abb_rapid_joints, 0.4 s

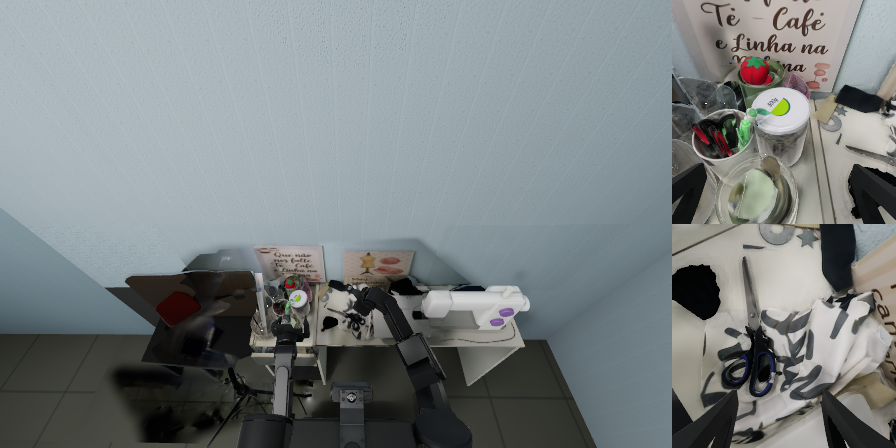R joints -39 9 29 -74 -29 35 81, 524 -43 130, 27 31 -91, 87 -48 10, 57. L joints -2 -5 2 113 6 1 -43, 439 234 168, 93 1 -38, 2 -100 2, 99. Camera -42 7 1292, 67 4 -74, 2 -100 -3
T_ROB_R: MoveAbsJ [-39.3,8.9,29.1,-73.7,-29.0,35.4,80.7], vmax, fine, tool0;
T_ROB_R: g_MoveTo 57.4;
T_ROB_L: MoveAbsJ [-2.1,-4.7,2.0,112.8,5.9,0.9,-42.9], vmax, fine, tool0;
T_ROB_L: g_MoveTo 99.3;

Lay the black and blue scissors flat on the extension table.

T_ROB_R: MoveAbsJ [-50.3,2.2,40.7,-51.5,-33.0,41.5,78.7], vmax, fine, tool0;
T_ROB_R: g_MoveTo 49.7;
